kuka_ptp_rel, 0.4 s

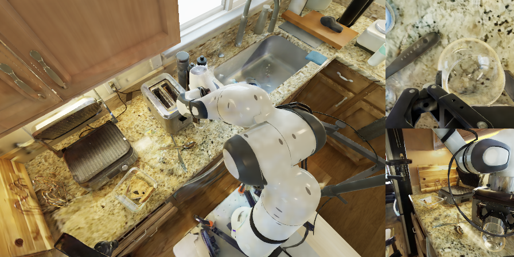R joints -5 16 -11 -121 1 133 -42, 535 -160 75, -8 -3 -100, -42 91 1, 76. Camera 159 199 938, 36 -29 -89, -62 -79 0

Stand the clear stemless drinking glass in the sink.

PTP_REL {A1 -0.06, A2 -0.02, A3 0.04, A4 -0.11, A5 0.02, A6 0.13, A7 -0.02}
GRIP(36.3)
